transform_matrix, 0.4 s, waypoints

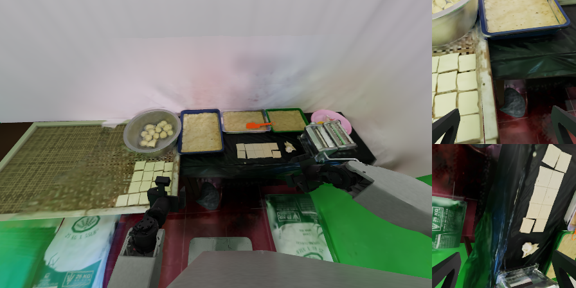R 400 -286 211, 41 14 -90, 86 28 43, 89. L 340 226 188, 78 -7 -62, -9 -100 0, 89. Base. Head 0 56. Camera 160 59 785, 55 -2 -83, -1 -100 2
right matrix: -0.312 0.859 0.405 0.400 0.950 0.278 0.142 -0.286 0.010 0.429 -0.903 0.211; gripper: 0.089
left matrix: 0.614 -0.089 0.785 0.340 -0.051 -0.996 -0.073 0.226 0.788 0.005 -0.616 0.188; gripper: 0.089
base: 0.000 0.000 0.000
head: 0.000 0.970

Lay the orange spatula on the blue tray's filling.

right matrix: -0.312 0.857 0.409 0.401 0.950 0.279 0.141 -0.287 0.007 0.433 -0.901 0.211
left matrix: 0.618 -0.087 0.781 0.340 -0.048 -0.996 -0.073 0.226 0.785 0.007 -0.620 0.188
base: 0.017 0.009 0.000
